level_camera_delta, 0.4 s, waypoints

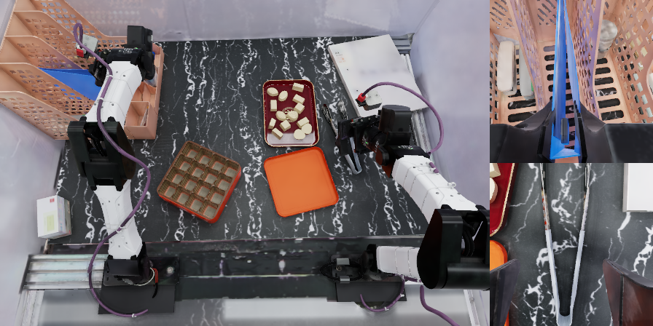R 309 824 373, -19 72 67, 96 1 27, 86. L -417 743 517, -94 30 15, 15 -5 99, 17. Camera 894, 0 94 34, 100 1 0

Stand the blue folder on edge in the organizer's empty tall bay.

R500500500500500500501 L499507498498500502483
